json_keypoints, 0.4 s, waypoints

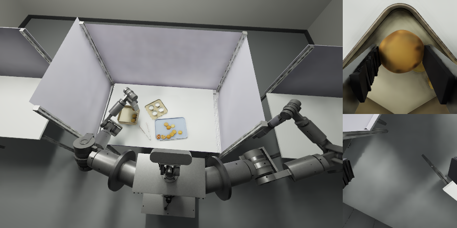R 291 -608 371, 1 0 -100, 64 -77 1, 96. L 582 400 77, 1 -1 -100, -73 -68 0, 42. Camera -146 -4 1428, 46 2 -89, 7 -100 1
{"right": {"points": [289.8, -607.9, 490.8, 254.2, -563.8, 370.2, 328.7, -652.8, 371.5]}, "left": {"points": [580.9, 401.1, 196.9, 559.1, 379.3, 76.9, 604.0, 421.4, 76.9]}}

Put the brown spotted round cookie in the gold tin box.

{"left": {"points": [581.1, 403.6, 143.7, 559.9, 383.3, 23.7, 602.8, 423.4, 23.7]}}
